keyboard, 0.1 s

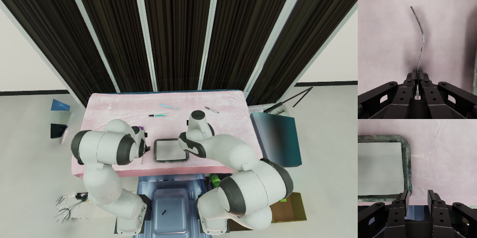R 91 1041 466, -1 100 -1, 100 1 2, 28. L -263 1193 459, -1 100 -1, 100 1 0, 3. Camera 1213, 0 85 53, 100 0 0

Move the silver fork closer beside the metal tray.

R> a24 f5 w12 k2 e5 j2 z13 L> r1 z33
